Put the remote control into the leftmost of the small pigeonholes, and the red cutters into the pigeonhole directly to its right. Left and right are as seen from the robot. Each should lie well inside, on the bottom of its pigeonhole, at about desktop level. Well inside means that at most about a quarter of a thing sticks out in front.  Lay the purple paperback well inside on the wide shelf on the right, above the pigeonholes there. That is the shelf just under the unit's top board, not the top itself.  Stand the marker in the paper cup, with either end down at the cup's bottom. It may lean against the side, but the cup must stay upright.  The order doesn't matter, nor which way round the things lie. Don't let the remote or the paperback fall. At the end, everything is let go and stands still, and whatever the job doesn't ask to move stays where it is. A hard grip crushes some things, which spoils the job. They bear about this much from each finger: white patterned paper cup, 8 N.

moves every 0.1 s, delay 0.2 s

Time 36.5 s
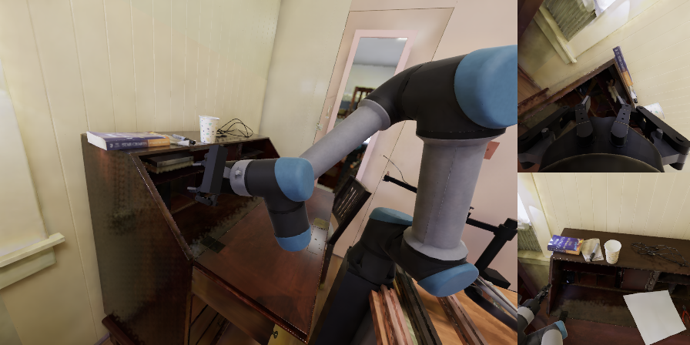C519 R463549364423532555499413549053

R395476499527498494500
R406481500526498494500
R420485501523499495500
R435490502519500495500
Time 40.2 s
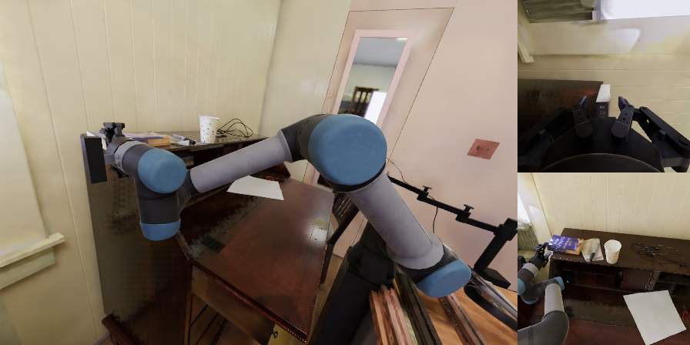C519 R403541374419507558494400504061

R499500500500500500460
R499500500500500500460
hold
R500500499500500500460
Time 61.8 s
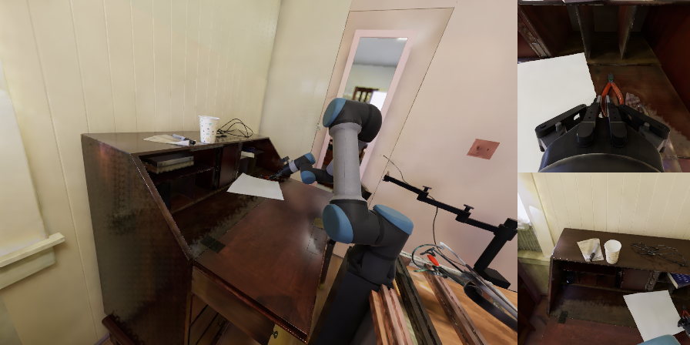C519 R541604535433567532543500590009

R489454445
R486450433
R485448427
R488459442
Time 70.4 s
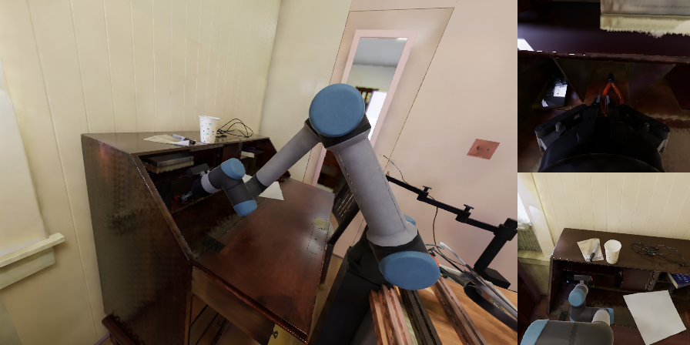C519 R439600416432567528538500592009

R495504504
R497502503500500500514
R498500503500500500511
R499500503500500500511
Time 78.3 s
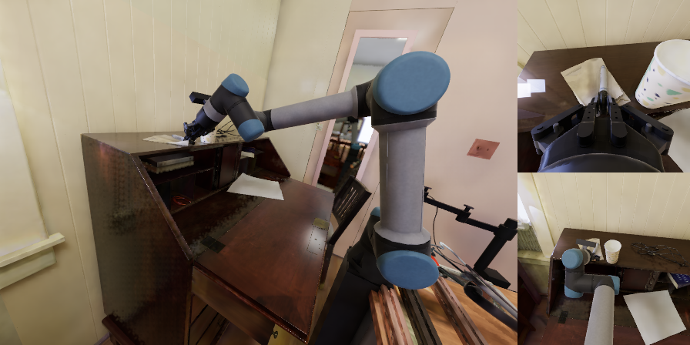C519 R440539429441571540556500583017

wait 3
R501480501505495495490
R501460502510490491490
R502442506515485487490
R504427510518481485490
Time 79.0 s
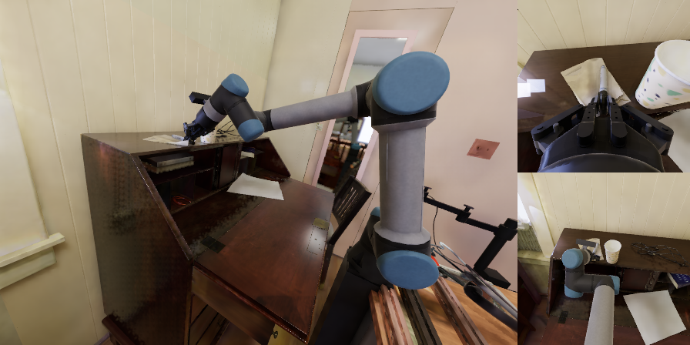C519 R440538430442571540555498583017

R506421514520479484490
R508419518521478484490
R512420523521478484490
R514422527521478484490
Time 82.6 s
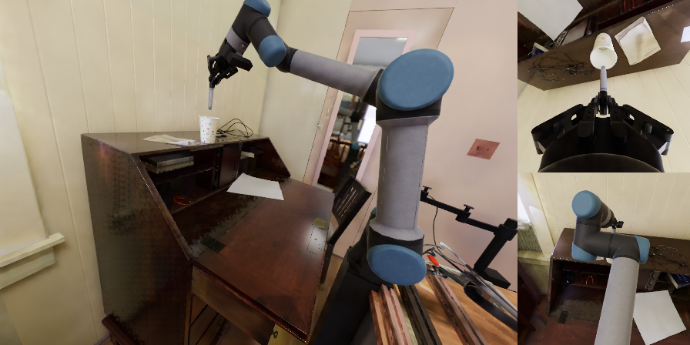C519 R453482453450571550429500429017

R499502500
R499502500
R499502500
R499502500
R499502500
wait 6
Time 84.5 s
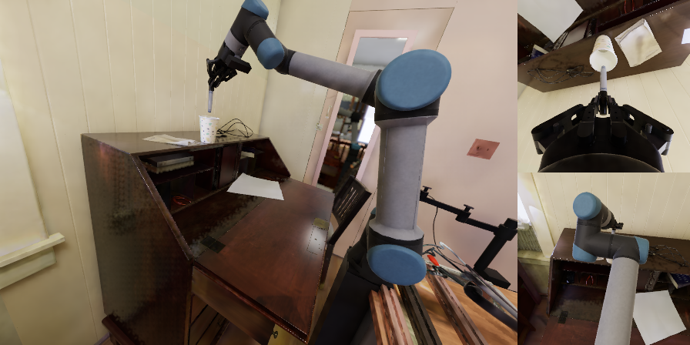C519 R452485453452573549429500429017

R500524502496500496490
R500524503496500496490
R500526503496500496490
R500527503496500496490
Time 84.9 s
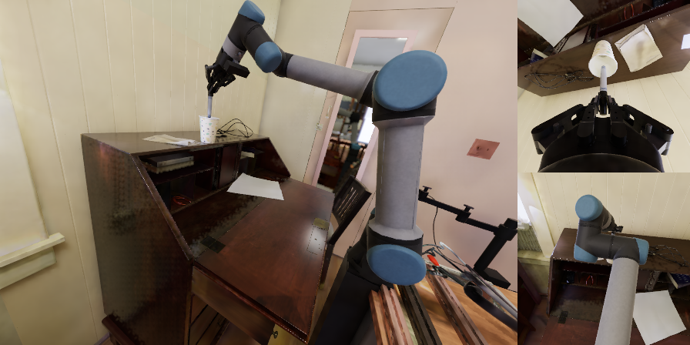C519 R451491453454576546429500429017

R500528503496500496490
R500528503496500496490
R500524503497501496490
R500524503497501496490
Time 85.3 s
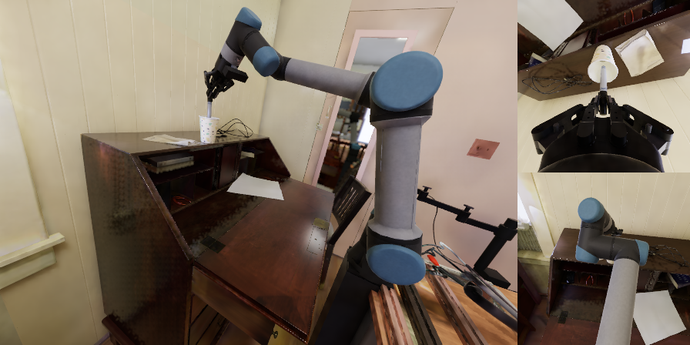C519 R451496454456578544430501429017

R500525503496501496490
R500526503496500496490
R500527503496500496490
R500528503496500496490
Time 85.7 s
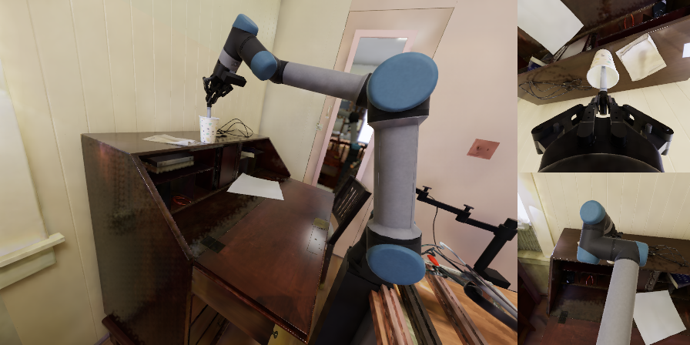C519 R451501454458580542430501429017

R500528503496500496490
R500524503496501496490
R500522503497501497490
R501520502498501498490
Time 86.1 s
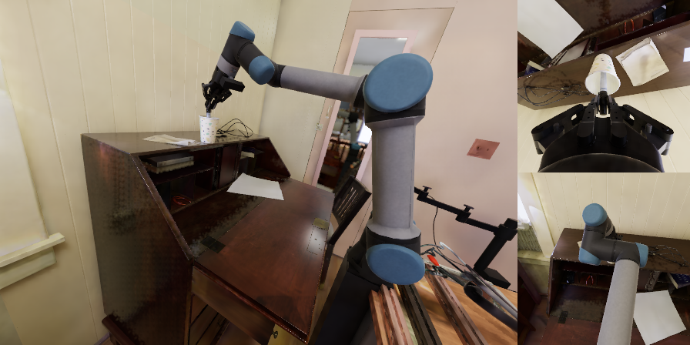C519 R450508454461583540430501429017

R501518502
R502516502
R501512502
R501508502
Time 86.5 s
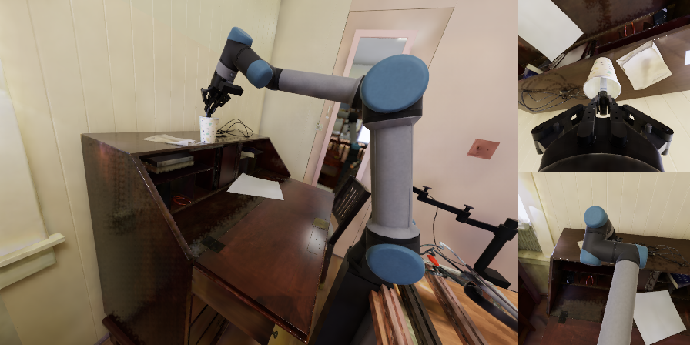C519 R450512455462584539430501429017

R501505502499500500515
R501503502499500500515
R502503502499500500515
R502502502500500500515
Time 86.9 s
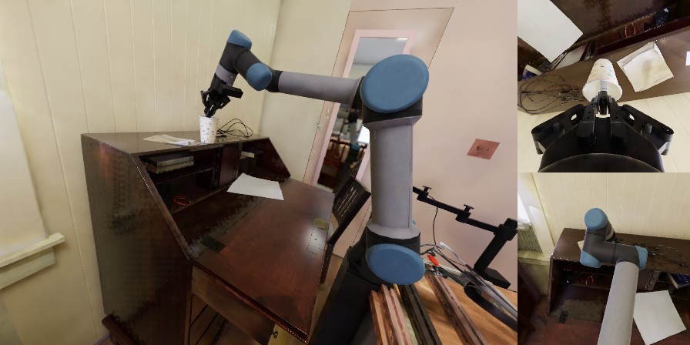C519 R450513455462584539430501429017

R501502501500500500507
hold
hold
R500498499
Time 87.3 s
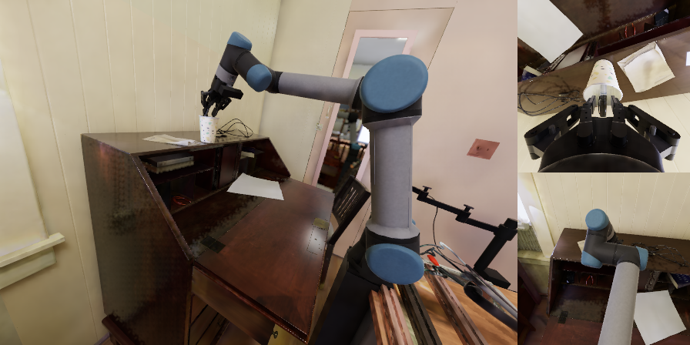C519 R451514455462584538430501429032

R500498499
R500498499
R500498499
R500498499
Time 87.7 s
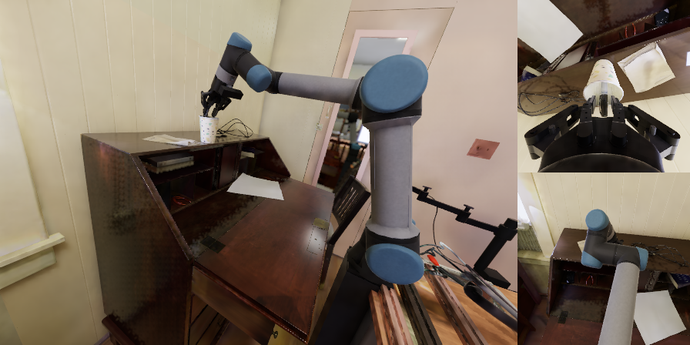C519 R451515455462584538430501429032

R508483494
R515468488
R530457482500500500528
R543450476500500500528
R554447473500500500528
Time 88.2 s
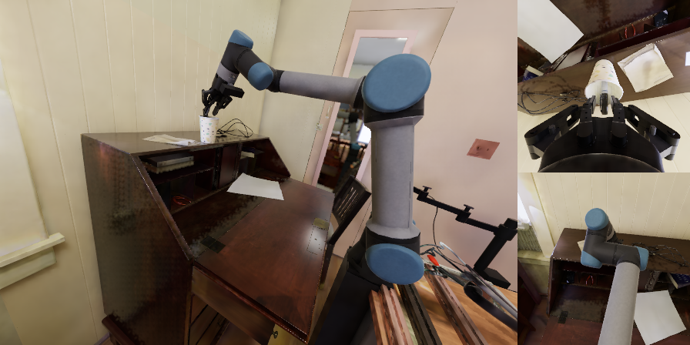C519 R452512454462584538430501429032

R561447471500500500527
R549460478500500500512
R535474485
R520486492
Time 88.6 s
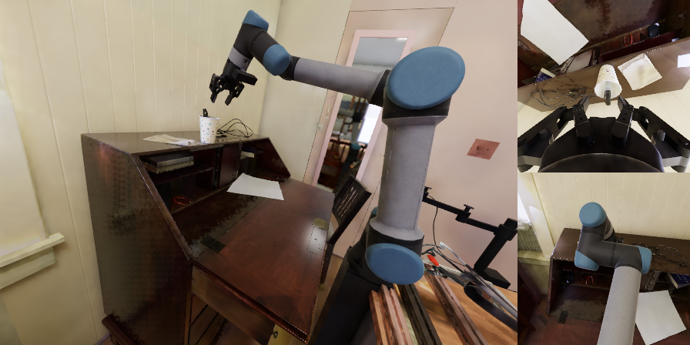C519 R465497447462584538430501429060

R510494496
R505498498
R503500500
hold
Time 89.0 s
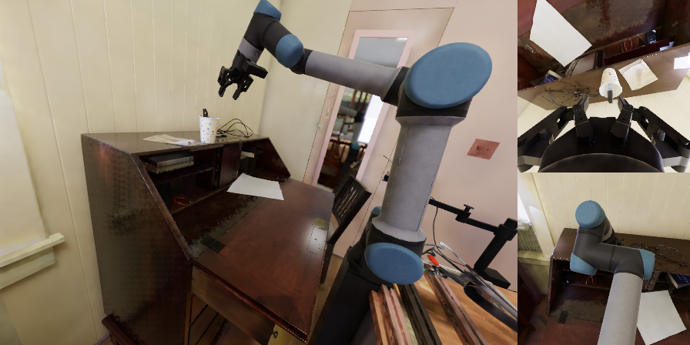C519 R470494445462584539430501429060

hold
hold
hold
hold
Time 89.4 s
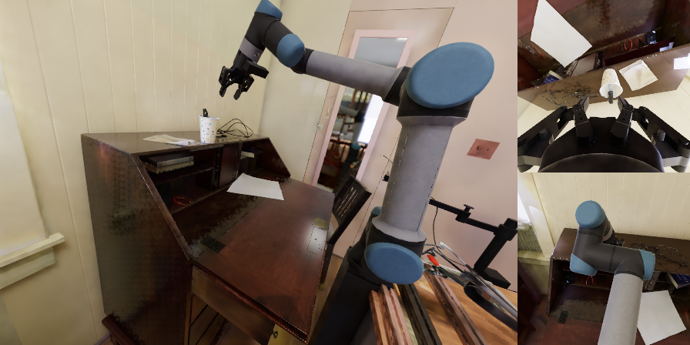C519 R470494445462584538430501429060

hold
hold
hold
hold
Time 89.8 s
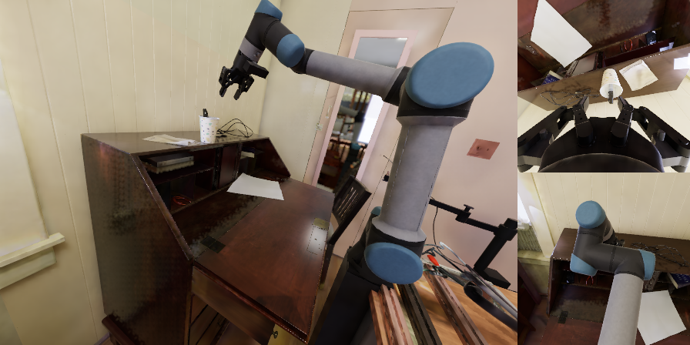C519 R470494445462584538430501429060

hold
hold
hold
hold
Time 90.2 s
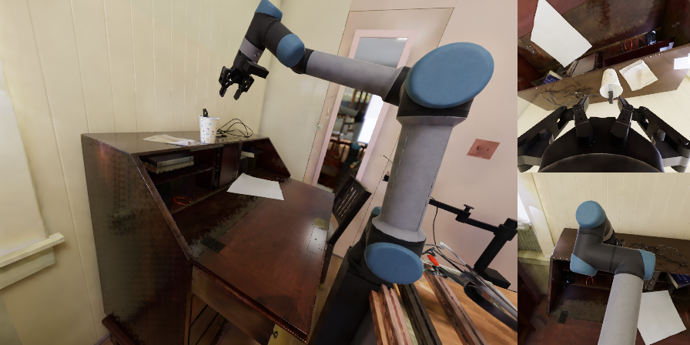C519 R470494445462584538430501429060

hold
hold
hold
hold
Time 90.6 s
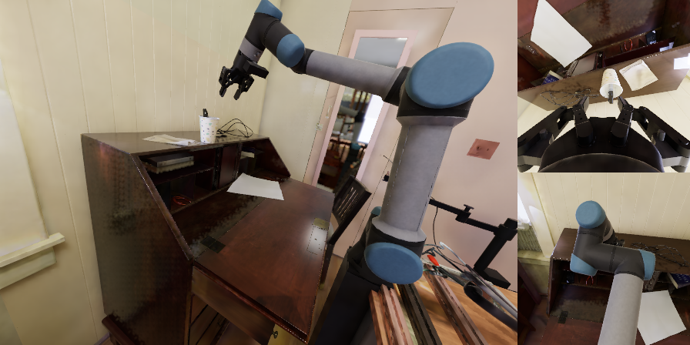C519 R470494445462584538430501429060

done
